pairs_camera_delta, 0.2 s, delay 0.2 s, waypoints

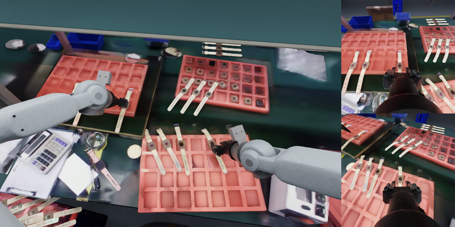R 201 139 860, -17 5 98, 94 -29 18, 45. L -221 -45 893, 8 4 100, 99 14 -8, 45. Camera 877, 0 -52 -85

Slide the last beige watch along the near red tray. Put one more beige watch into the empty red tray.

R: position x=+0 y=-1 z=+0 grip=+1 | L: position x=+30 y=-9 z=+2 rotation rx=+0.1 ry=+0.1 rz=-0.6 grip=+1
